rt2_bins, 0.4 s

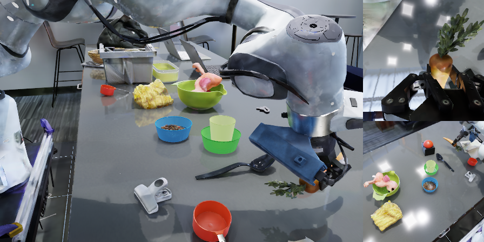R 680 -413 83, 36 23 -90, -27 95 14, 37. Camera 265 -880 435, 25 89 -38, 96 -26 1

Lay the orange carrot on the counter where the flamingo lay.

0 128 129 104 128 128 127 255
